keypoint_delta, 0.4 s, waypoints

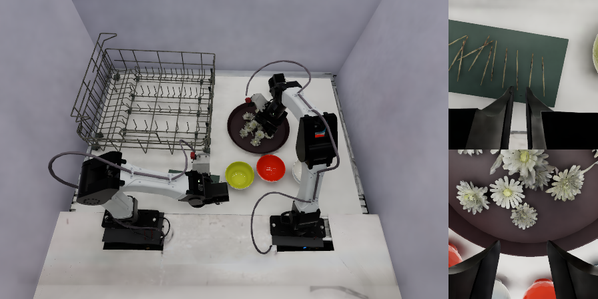R 223 907 579, -17 98 10, 55 1 84, 58. L -64 915 323, -2 76 65, 100 0 3, 14. Camera 976, 2 88 47, 100 -2 0

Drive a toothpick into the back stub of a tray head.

R497495503503501503497500497 L499503499490498504499496504
